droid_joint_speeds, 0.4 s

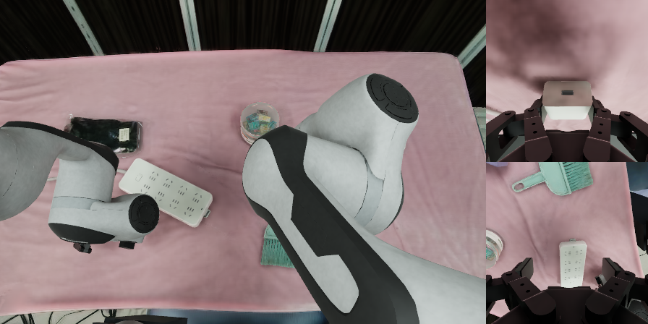R joints 6 -27 20 -156 40 132 67, 338 -27 248, 0 37 -93, -91 38 16, 85. L joints 20 13 -8 -163 101 135 -38, 275 417 24, 5 70 -72, -100 7 0, 48. Camera 119 -6 871, 38 4 -92, 7 -100 -1

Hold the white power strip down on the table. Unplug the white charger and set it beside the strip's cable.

[0.00, 0.00, 0.00, 0.00, 0.00, 0.00, 0.00, 0.00, 0.00, 0.00, -0.01, 0.00, -0.01, 0.00, 0.00, 0.91]
